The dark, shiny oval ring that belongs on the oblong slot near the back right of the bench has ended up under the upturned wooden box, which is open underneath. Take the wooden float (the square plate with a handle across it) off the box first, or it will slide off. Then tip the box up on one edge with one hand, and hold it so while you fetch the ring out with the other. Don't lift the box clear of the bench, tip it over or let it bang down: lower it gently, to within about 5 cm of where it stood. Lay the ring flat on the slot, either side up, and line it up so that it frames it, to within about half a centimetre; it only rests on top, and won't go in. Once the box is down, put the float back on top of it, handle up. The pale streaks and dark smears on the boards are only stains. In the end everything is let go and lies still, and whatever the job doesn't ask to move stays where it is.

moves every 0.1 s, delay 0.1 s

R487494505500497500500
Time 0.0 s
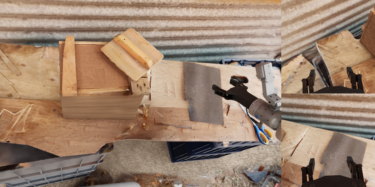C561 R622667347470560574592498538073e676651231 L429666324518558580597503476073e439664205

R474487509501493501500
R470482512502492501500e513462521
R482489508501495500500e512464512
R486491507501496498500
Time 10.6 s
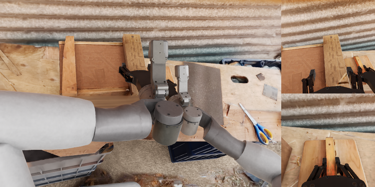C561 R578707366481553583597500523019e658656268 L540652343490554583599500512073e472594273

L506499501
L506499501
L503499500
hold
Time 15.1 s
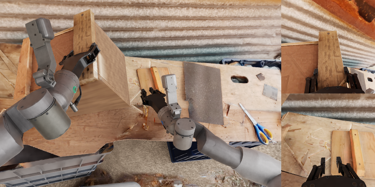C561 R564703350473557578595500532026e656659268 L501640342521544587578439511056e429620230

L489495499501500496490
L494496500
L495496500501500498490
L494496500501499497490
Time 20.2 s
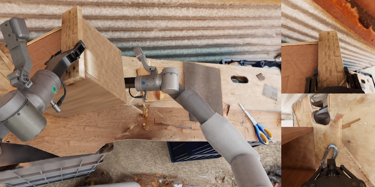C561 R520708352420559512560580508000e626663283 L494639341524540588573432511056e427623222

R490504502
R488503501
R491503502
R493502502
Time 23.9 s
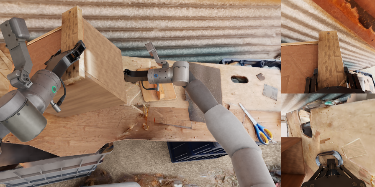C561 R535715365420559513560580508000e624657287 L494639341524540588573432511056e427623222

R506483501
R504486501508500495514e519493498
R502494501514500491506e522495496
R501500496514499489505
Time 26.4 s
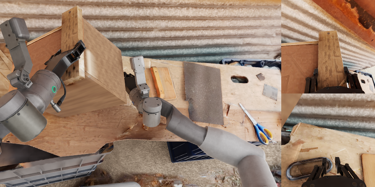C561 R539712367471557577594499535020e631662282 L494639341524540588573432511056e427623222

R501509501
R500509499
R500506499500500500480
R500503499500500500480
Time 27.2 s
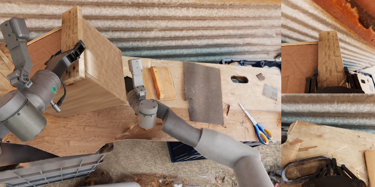C561 R539715368473557578595500533004e629664281 L494639341524540588573432511056e427623222

R503493499
R505485499
R513476501
R519472502
R514482502
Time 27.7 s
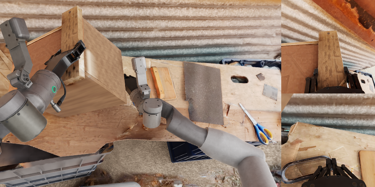C561 R542710367473558577594500533004e632663281 L494639341524540588573432511056e427623222

R504492502
R500498500
R500498501
R500498501
R500498501
hold
R515495500
R529491500500502500497
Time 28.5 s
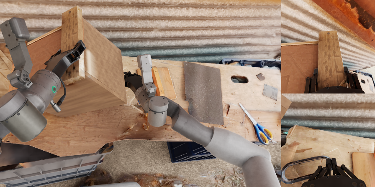C561 R545706367473557578594500533004e636661281 L494639341524540588573432511056e427623222

R538490501500503500497
R521495499
R522497500500502500497 L504500501
R528496499 L507501501500500502490
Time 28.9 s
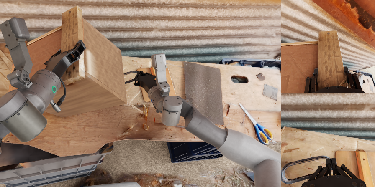C561 R557703368475557578595500530004e644658278 L494639341524540588573432511056e427623222

R538495501500503500497 L509501501500500503490
R523497500e513500489 L505501500
R522499499500502500497e512501489 L511503501500500504490e503508515
R529500498499502500497 L517505502499500507490e507510525
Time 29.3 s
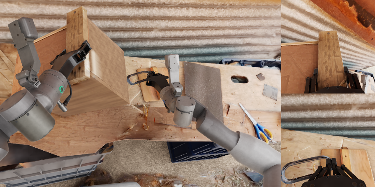C561 R568701368478557579596500527004e652656274 L497639342523541588575435511056e428624226

R538499500499503499497 L525505502499501507490
R522499500 L515504501499501504490
R522501500500502500497 L517505501499500506490
R530502499500503500497 L523508503499499510490
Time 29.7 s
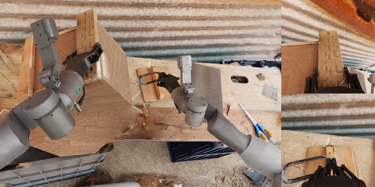C561 R579701369480557579597500524004e658654270 L504640343519544588580442512056e431626236

R540502501500504499497 L533509503499501511490e521507542
R522502500 L519506501499501506490e514507525
R522501500500502500497 L518508501498501506490
R530502499500502500497 L522512503498500510490
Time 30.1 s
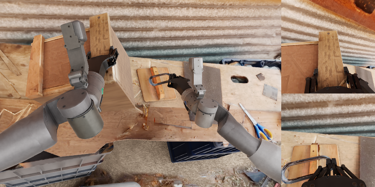C561 R590701369483558580598499521004e663651265 L513643344514547587587452513056e436628249

R540502501500504499497e514494483 L530513503499501511490
R523502500e507499489 L517508502499500507490
R522502499499502500497 L515510502499500508490
R531502499499502499497 L519514503499499511490
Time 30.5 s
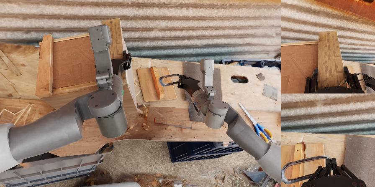C561 R601702369486558580598499518004e668648261 L522647345508550586592463513056e444627260

R540501501500504499497 L528517502498500512490e530481528
R524502501 L516511501499500507490e517477515
R524502500500502499497 L510510502499500507490
R531502500500502500497 L512514503499499509490
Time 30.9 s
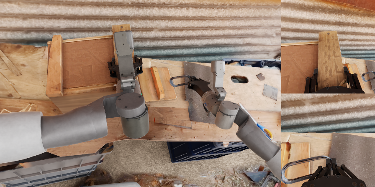C561 R613702370489558581599498514004e672644257 L531651346503552585595473514056e453621268

R541502501500504499497 L518516502499500510490
R525502500499503499497 L509511501499500507490
R523502500499502499497 L505509501499500506490e514482505
R530502500500503500497 L506511502499499506490e517483506
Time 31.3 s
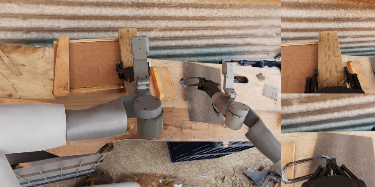C561 R624702370492559581599498511004e674641253 L537655347498553585598482513056e461613273

R541502501500504499497 L507513502499499507490
R524502500 L502509501499499505490
R525501500500503499497 L500507501499499504490e510488502
R531501500 L501508501499499504490e512487502
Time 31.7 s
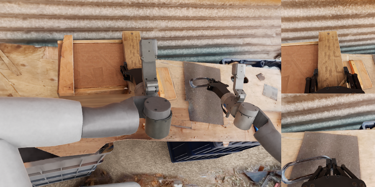C561 R635703371495559581600497508004e676638251 L541658348495554584598488514056e467609276

R540502500500504499497 L502509501499499505490
R526501500500503499497e502500493 L499507501500499504490
R523502500500502500497e502500494 L498506500500499503490
R531503500500503500497 L498506501499499503490e507491500
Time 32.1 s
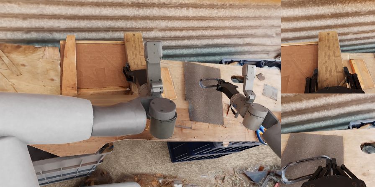C561 R647703372498558581600497504004e678636248 L543660348493554584599491514056e471605277

R540503499499504499497 L498506501499499503490e508489500
R524502499 L496505501
R524502499500502499497 L496505500
R531502500500502500497 L496504501
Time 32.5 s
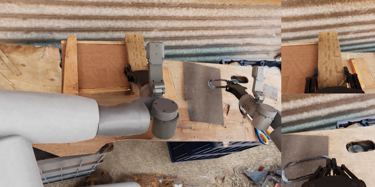C561 R658703372501559581600497501004e679634246 L544661348492554584599493513056e474603277

R541502500499504499497 L496505501499499502490
R525502499500503499497 L496505500
R524501499500502499497 L496504500500499502518e503494499
R531502499499502499497 L495504500500499502518e503493499
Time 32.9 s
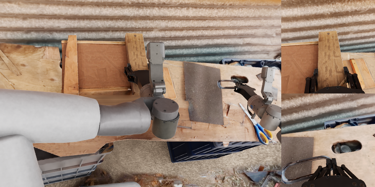C561 R669704372504559581600496498004e679633245 L544661348492554584599493514057e474603277

R538502499499504499497 L494504500499499502515
R524501500 L495507498
R519500500500502499497 L497506499
R519500501 L498504499
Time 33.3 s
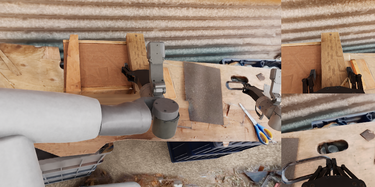C561 R680704372507559580600496494004e679633245 L543661349491553584599494514072e475601277

R518501501500501500497 L498503499
R515501500 L499502499
R511501500500501500497
R509500500
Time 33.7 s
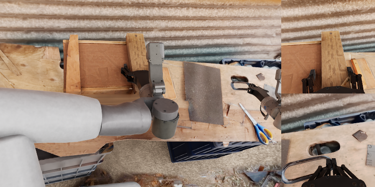C561 R687705373508559580600496493004e679633246 L543662348491554584599495514073e475601277

R507500500500501499497
R507500500
R507501500
R507501500
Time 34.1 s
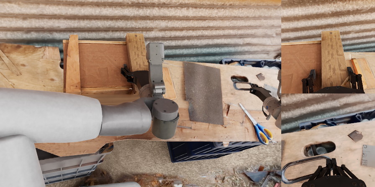C561 R690704373510559580600495492004e679633246 L543662348491554584599495514073e475601277

R506501500
R503500500
hold
hold
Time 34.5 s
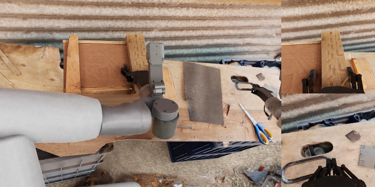C561 R692705373510559580600495491004e679634246 L543662348491554584599495514073e475601277

hold
R503504509499501499497 L498485500
R506508517499501498497 L496470500
R503505517 L497468502
R504504515500501498497 L485478499502505500500
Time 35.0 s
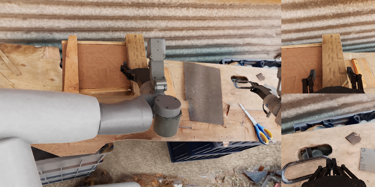C561 R693707377511560579599493491004e677637250 L541656348490555583599496515073e472599275

R506506516499501497497 L474488495501509501500
R504507517 L469490495501509501500
R505506515500501498497 L470492494501509500500e454510473
R505507514 L468494493501509500500e453515469
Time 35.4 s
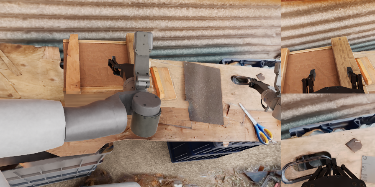C561 R695709383514560579599489490004e673642256 L531651346498554584600497504073e458598266

R504508514499501498497 L468497493501509500500
R503507509 L468497493501509501500
R500507504 L466496492501509501500
R501508501 L467495493501509500500
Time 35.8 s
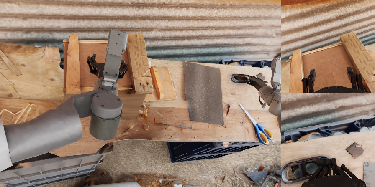C561 R696712388516560578599487489004e669645261 L517650343509553584600499490073e442603251

R500507500 L466496493501509500500e471522456
R500505500 L466496492501509501500e475525456
R500505500 L466498491500508500500
R500504500 L467498491500508499500
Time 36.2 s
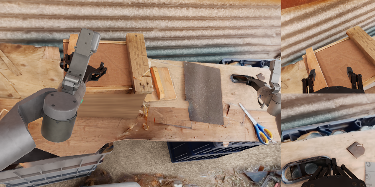C561 R696714388516560578599487489004e668646262 L503649339520553583597501476073e431611233

R500502499 L465497491500508499500
R500502499 L465496491500507500500
R500502499 L464497491501507500500
L465497491501507500500
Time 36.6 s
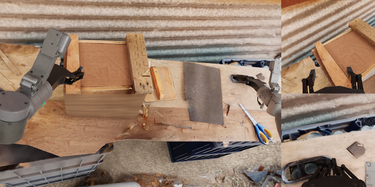C561 R696714388516560578599487489004e668646263 L490649335530553579593500464073e427618217

L467498491500506499500
L479497495500504499500
R500501499500500500514 L482498496500503500500
R500501499499500500511 L484497495500504500500
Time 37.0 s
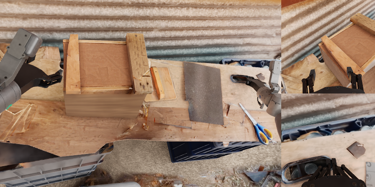C561 R696714388516560578599487489005e668646263 L479649331537553576590500456073e427622207

R500501500499500500507 L483497496501503500500
L487497497501503500500
L490497497
L491497498500502500500
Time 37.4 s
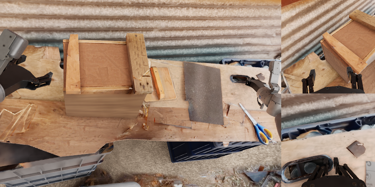C561 R696715388517561578599487489013e668646263 L474649329541553575588500452073e427624204

L493497498
L493497498501502500500
L493497498
L493498499
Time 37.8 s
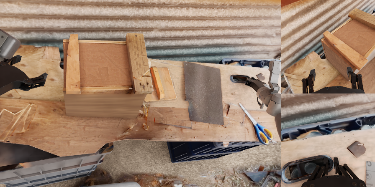C561 R696715388516561578599487489013e667646263 L471648328543553573586500450073e427624203

L495498499500501500500
L498498499
L499498500
L500498500
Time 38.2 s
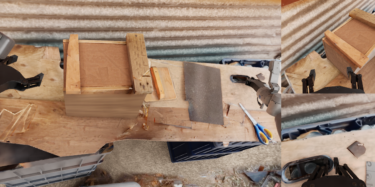C561 R696715388516561578599487489013e667646263 L470648328543553573586499449073e427624202

L500498500
L500498500
hold
hold
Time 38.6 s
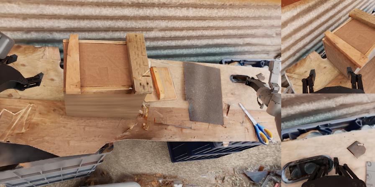C561 R696715388516561578599487489013e668645262 L469648328543553573586500449073e427624202

hold
R499483499
R497466499
R485468499502498501506
R470482497503497502506
R465493493501497501500
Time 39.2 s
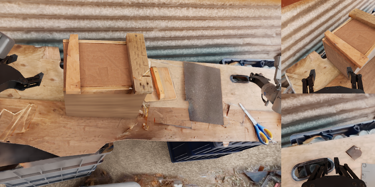C561 R692705387515560578599488490016e672641259 L469648328544553573586500449073e427624202

R465496492501497501506
R464498492501497502506
R463499492501496501500
R476499495
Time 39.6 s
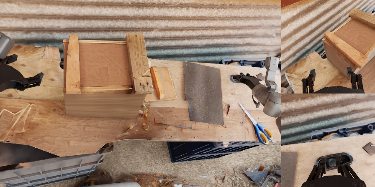C561 R677704384511559580599490494023e674640254 L469648328544553573586500449073e427624202

R476499495501498501506
R471498494501498502506
R463498493501497502500
R476498495
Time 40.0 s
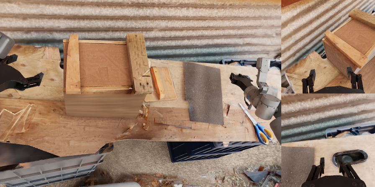C561 R666703381507559581600492497029e675639252 L469648328544553573586500449073e427624202

R475499495501497501506e500506496
R470498494501497502506e500507495
R462500492501497502500
R474500495
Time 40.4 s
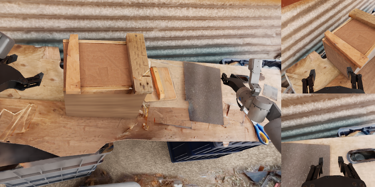C561 R654702379503557582600493501034e675641251 L469648328544553573586500449073e427624202

R474500495501498502506
R469499494501498502506
R462499493501497502500
R473499495501497502500
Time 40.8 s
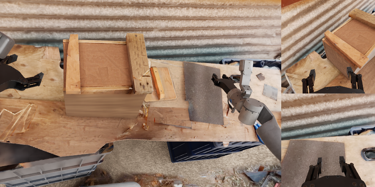C561 R643702377500556583600494504040e675642251 L469648328544553573586500449073e427624202

R474500494501497502506
R469500493501498501506
R461500492500497502500
R473500494500497502500
